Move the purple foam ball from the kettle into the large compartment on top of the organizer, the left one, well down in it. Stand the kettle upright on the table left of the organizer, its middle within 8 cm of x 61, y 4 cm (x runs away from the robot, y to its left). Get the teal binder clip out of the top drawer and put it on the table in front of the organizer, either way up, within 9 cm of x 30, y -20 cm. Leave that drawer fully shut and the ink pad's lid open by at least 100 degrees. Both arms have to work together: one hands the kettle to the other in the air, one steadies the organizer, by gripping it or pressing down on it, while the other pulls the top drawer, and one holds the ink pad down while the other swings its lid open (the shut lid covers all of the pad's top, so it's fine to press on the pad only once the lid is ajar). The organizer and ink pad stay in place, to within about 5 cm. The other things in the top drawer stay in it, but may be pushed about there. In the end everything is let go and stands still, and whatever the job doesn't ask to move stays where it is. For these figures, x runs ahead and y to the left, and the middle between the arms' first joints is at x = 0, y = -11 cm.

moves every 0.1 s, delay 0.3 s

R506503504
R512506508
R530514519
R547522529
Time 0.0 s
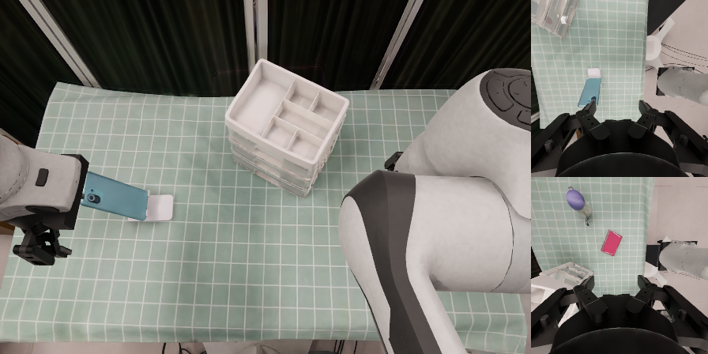C568 R548642290499600499497499400085e545557172 L421644287500600497498497400085e420558170

R562530538499500499500
R569535544
R572538547
R573538549497500499500
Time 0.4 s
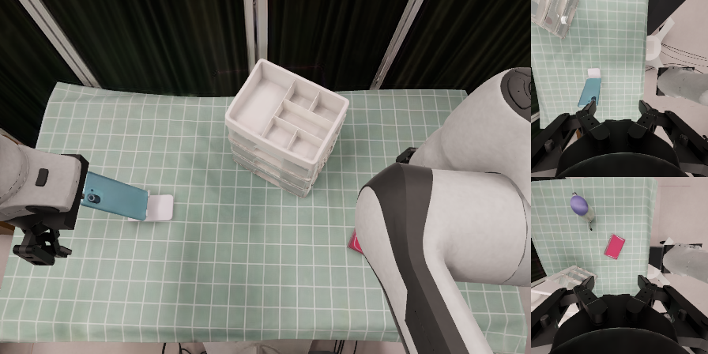C568 R555645294499600501496501400085e545555176 L421644287500600497498497400085e420558170

R573539550
R573538550
R573538551
R573539551498499499500
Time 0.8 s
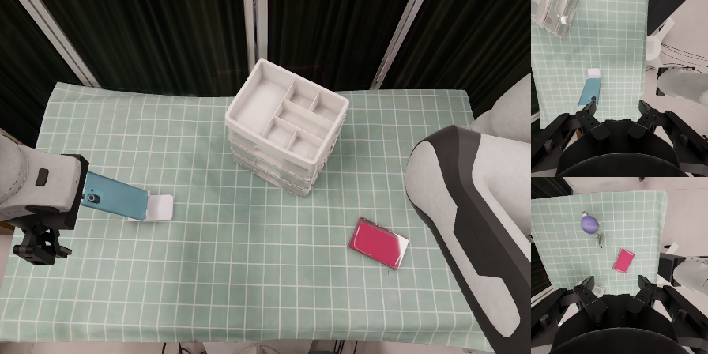C568 R575654305498600502494501400085e548551194 L421644287500600497498497400085e420558170

R567542549
R562545546
R544550535
R528554526
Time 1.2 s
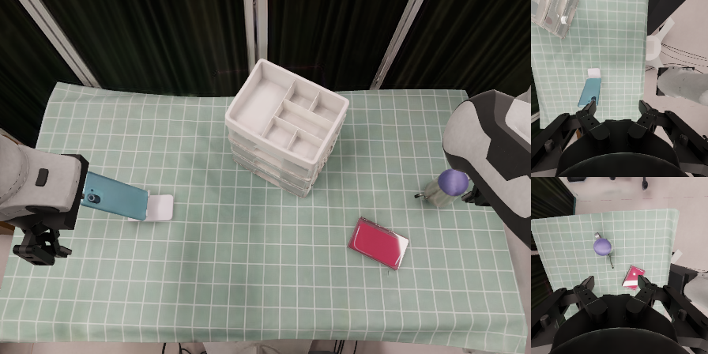C568 R596663317500600500493500400085e552550216 L421644287500600497498497400085e420558170

R514547517
R506537511
R504521508
R502510508
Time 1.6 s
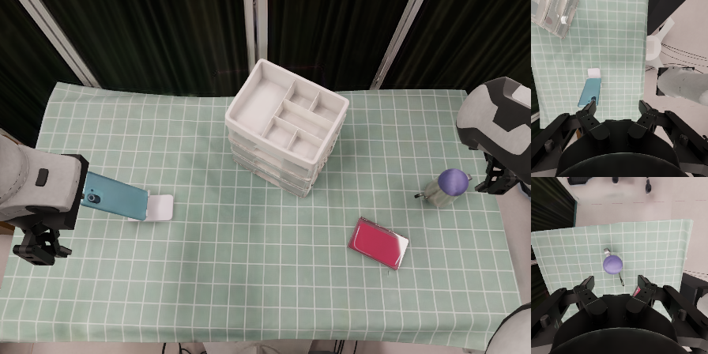C568 R608676325500600499493499400085e556555234 L421644287500600497498497400085e420558170

R502504507
R501502507
R501503506
R501503505
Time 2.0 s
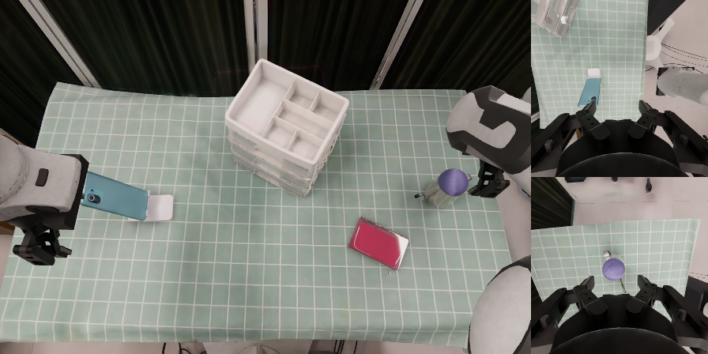C568 R609683326501600498494498400085e558557240 L421644287500600497498497400085e420558170

R501504504
R501504503
R501503502
R501502501
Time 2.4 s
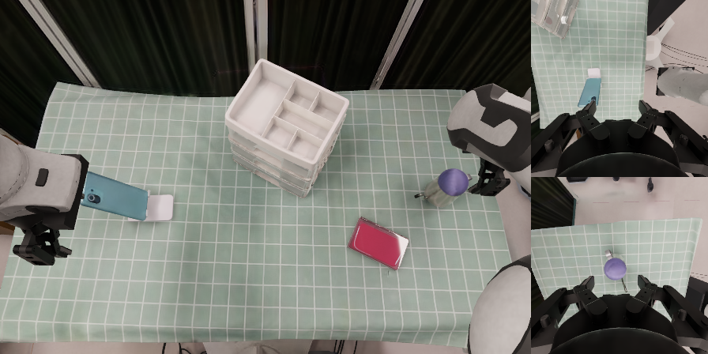C568 R609683326500600499494499400085e558558240 L421644287500600497498497400085e420558170

hold
hold
hold
hold
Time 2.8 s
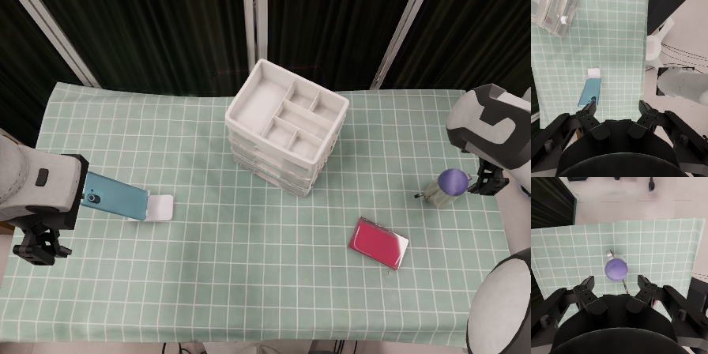C568 R609684327500600499494499400085e558558242 L421644287500600497498497400085e420558170

hold
R499506499
R499512499
R499523498
R499533497
R499535497
R499534496
R499527497
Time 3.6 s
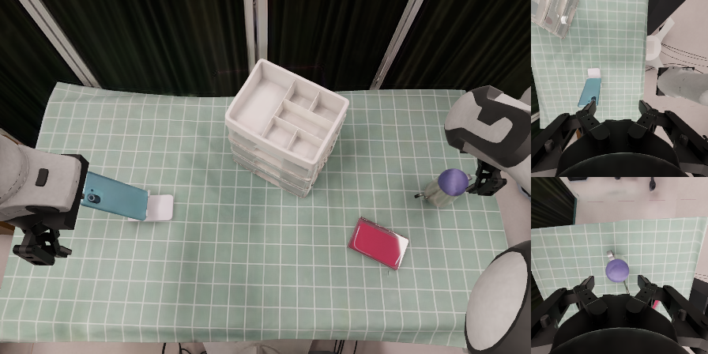C568 R609687328500600500494500400085e558559243 L421644287500600497498497400085e420558170

R499521497
R499512498
R499505498
R499501498501501500460
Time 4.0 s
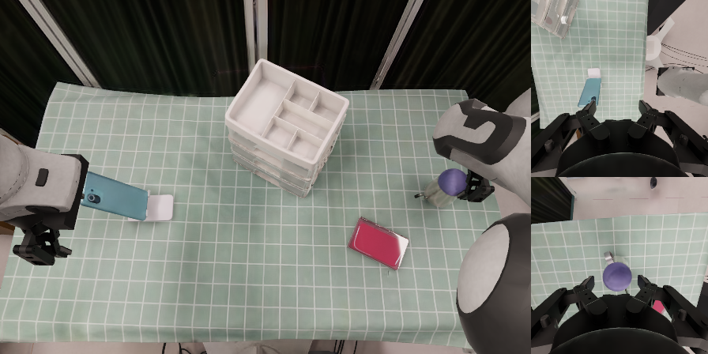C568 R609696327500600499494499400085e560562249 L421644287500600497498497400085e420558170

R499499498501501500460
R499500498501500500460
R498500498501500500460
R498500498501500500460
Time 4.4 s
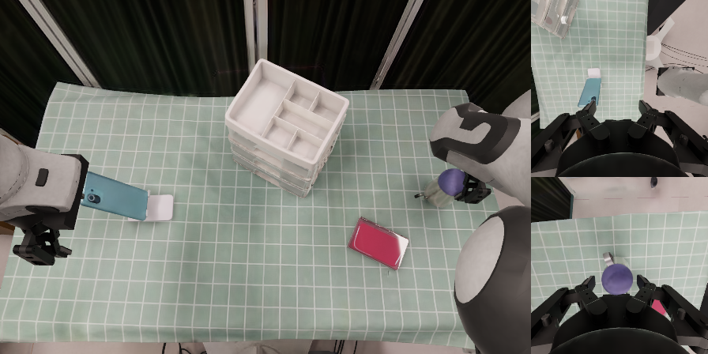C568 R610698327500600499494499400077e560563250 L421644287500600497498497400085e420558170

R498500498500500500460
R498499497500500500460
R498499497500500500460
R498499498500500500460
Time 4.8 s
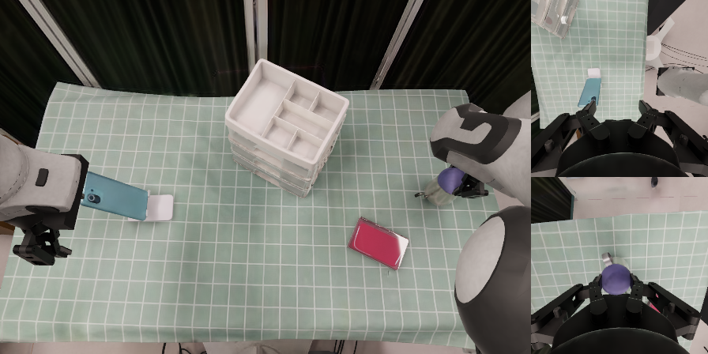C568 R610699327500600500494500400050e560563250 L421644287500600497498497400085e420558170

R498498498
R498498498
R499498499
R499498499
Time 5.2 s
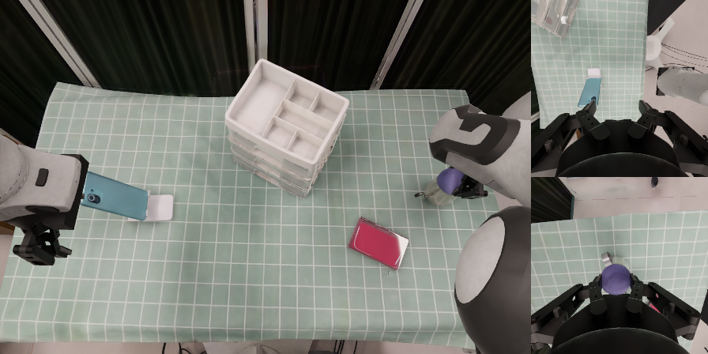C568 R610699327500600500494500400050e560563250 L421644287500600497498497400085e420558170

hold
hold
hold
hold
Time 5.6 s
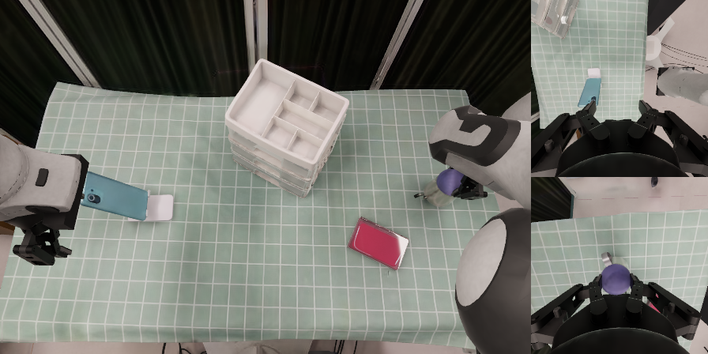C568 R609699327500600500494500400050e560563249 L421644287500600497498497400085e420558170

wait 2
R500492500
R500484500
R500466500
R500451499
R500433497
R501421497
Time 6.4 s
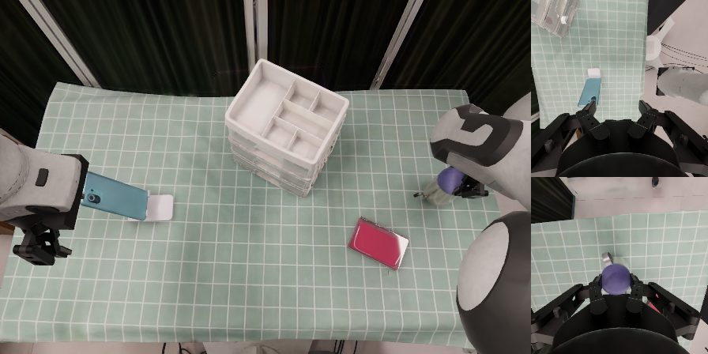C568 R609696327500600501494501400050e560562248 L421644287500600497498497400085e420558170

R501413497
R501411497
R496417498498502499490
R491425500497503499490
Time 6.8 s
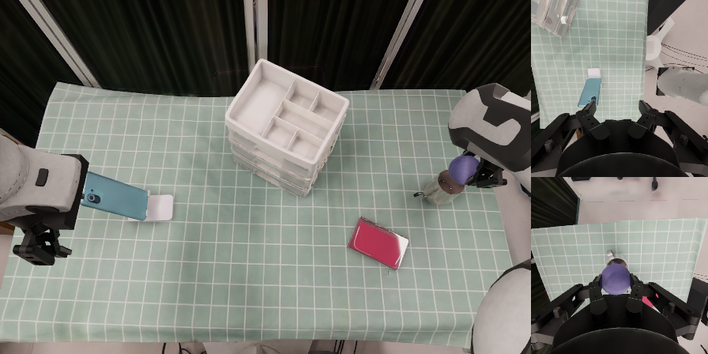C568 R609682328499600502495502400050e558557240 L421644287500600497498497400085e420558170

R478440504497504499490
R468452507496504499490
R452468512496505499490
R441479516496505498490
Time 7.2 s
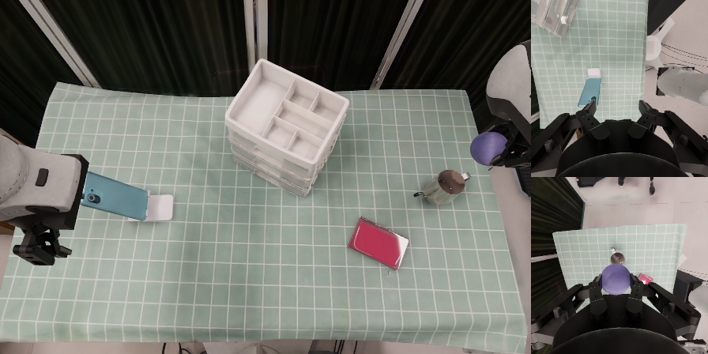C568 R606653328499600503495503400050e555552226 L421644287500600497498497400085e420558170

R432490519496506498490
R427495520496506498490
R425498520496507498490
R425499520497507498490
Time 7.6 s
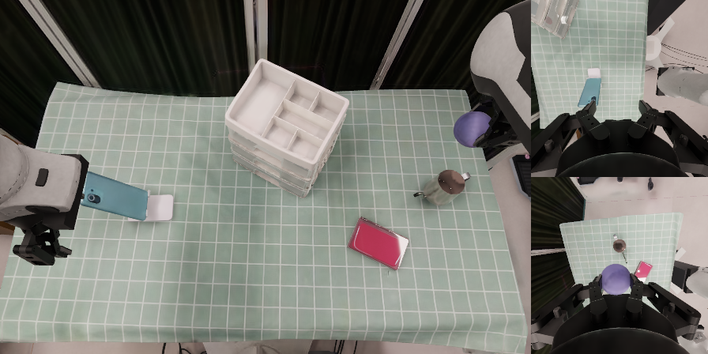C568 R591643332498600503493503400050e552551221 L421644287500600497498497400085e420558170

R426499520497507498490
R427499522497507498490
R427500525497507498490
R427501527497507498490
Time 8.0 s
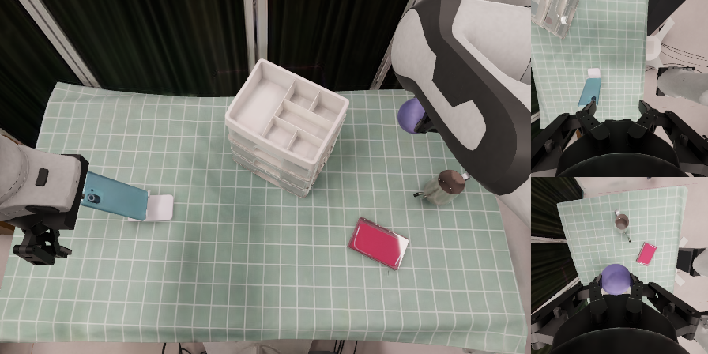C568 R569642338498600502489502401050e549551221 L421644287500600497498497400085e420558170

R426502529497507499490
R425502530497508499490
R425502531496508499490
R424502532496508499490
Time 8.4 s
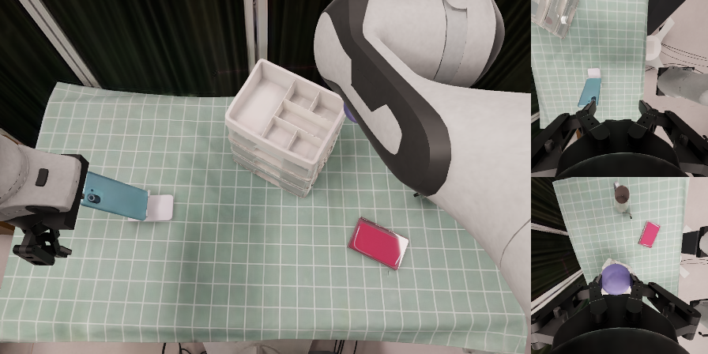C568 R541642343499600503485503401049e545551225 L421644287500600497498497400085e420558170

R424503533496507498490
R425505533497507498490
R443514529497506498490
R462522525497506497490
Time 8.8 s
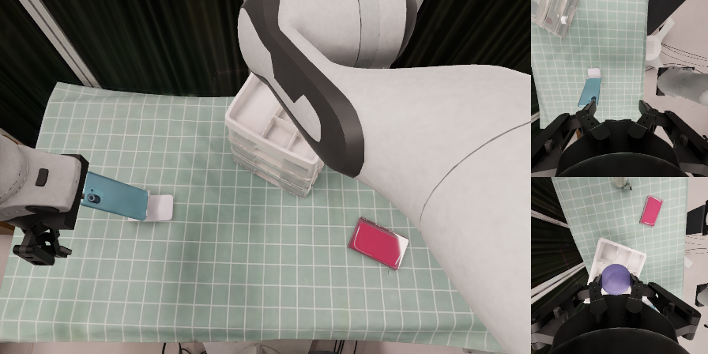C568 R516641349498600502480502402049e540554232 L421644287500600497498497400085e420558170

R484532519497505497490
R497538515498504497490
R502541513499503497490
R503542512500503498490
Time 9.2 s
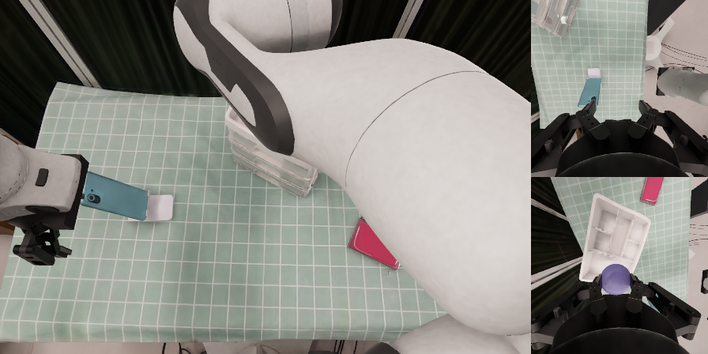C568 R497645354498600501477501403049e535558241 L421644287500600497498497400085e420558170

R503537510501503498490
R503531509501503498490
R504520508501502498527
R504512508501502498527
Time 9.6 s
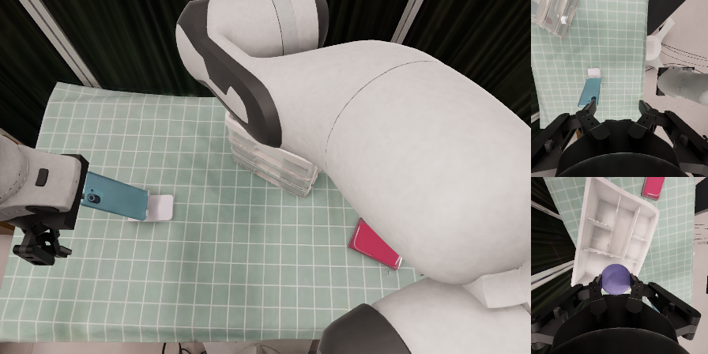C568 R496655356498600499476498403049e534560246 L421644287500600497498497400085e420558170

R504506508502502498527
R504505508502502498520
R504505507502502498511
R504505506501502498500
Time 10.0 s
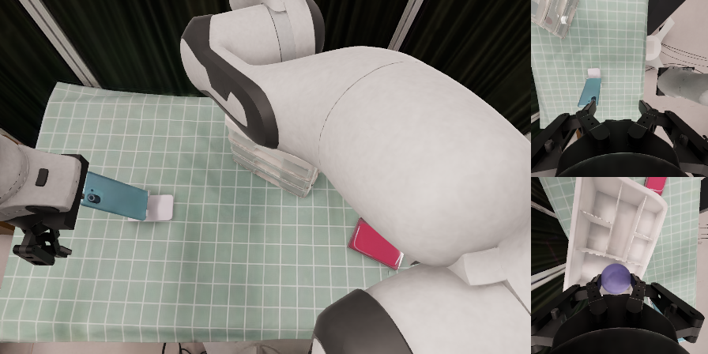C568 R496661356498600498476498403061e534562248 L421644287500600497498497400085e420558170

R503505505
R502504504
R501503504
R500501503
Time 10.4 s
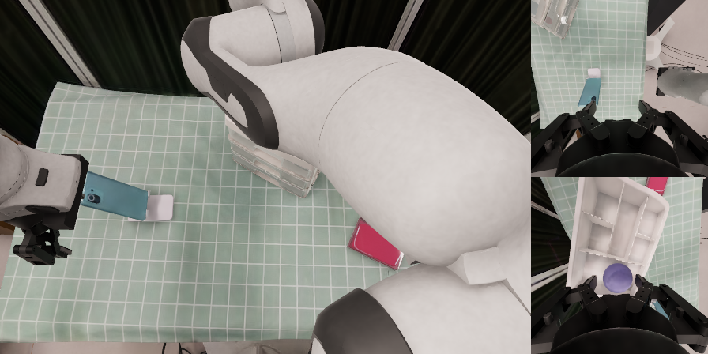C568 R497661357499600499475499403076e534562248 L421644287500600497498497400085e420558170

R500499503
R499498502
R499498502
R499499501
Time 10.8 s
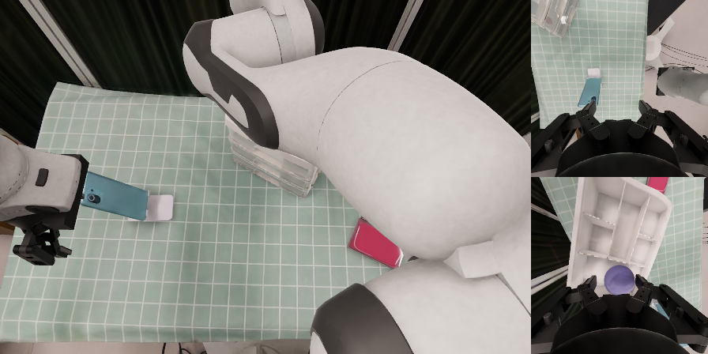C568 R497662357500600500474500403076e533562249 L421644287500600497498497400085e420558170

hold
hold
hold
hold
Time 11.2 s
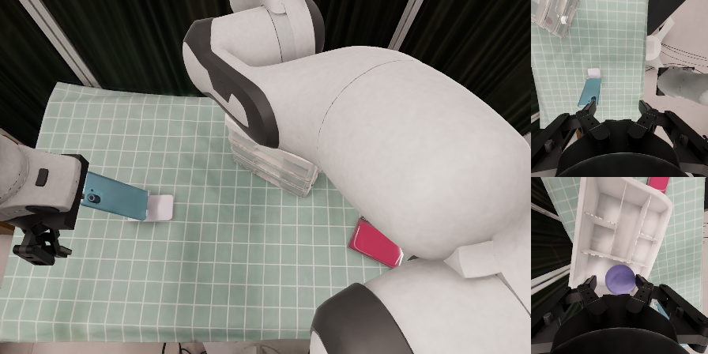C568 R497662358500600500474500403076e533562249 L421644287500600497498497400085e420558170

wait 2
R500492499
R500485499
R500468499
R501454497
R512450493499499501500
R523452488499497502500
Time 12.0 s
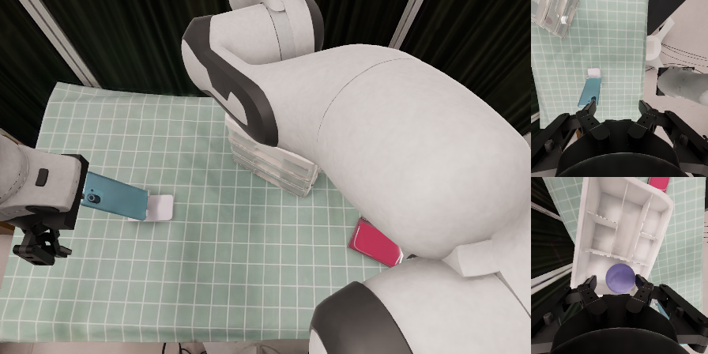C568 R497660359500600500474500403076e533562249 L421644287500600497498497400085e420558170

R546468482499493504509
R565482476498490506509
R578494471498488508506
R582499466498488509500
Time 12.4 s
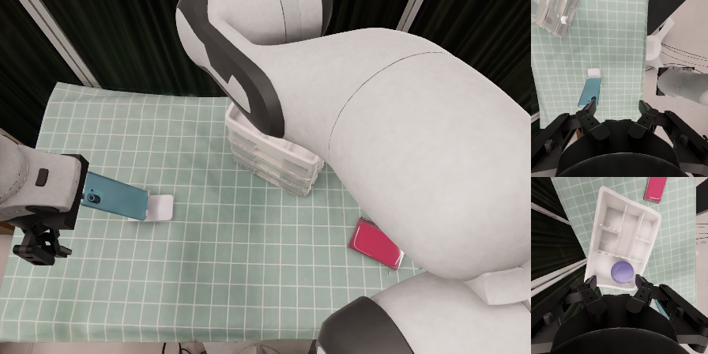C568 R500648360500600501475501403077e535560246 L421644287500600497498497400085e420558170

R580500464498487510500
R576499464499486511500
R573499465500486511500
R571499465500486511500
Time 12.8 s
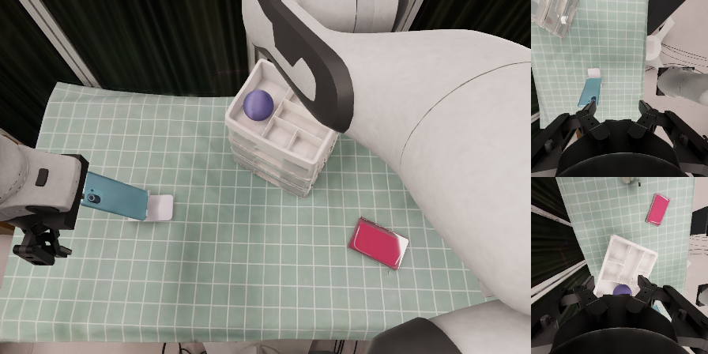C568 R523645356496600499484498401085e541557240 L421644287500600497498497400085e420558170

R570499465500486510500
R569498465500486511500
R569498467500486511500
R568498468500486511500
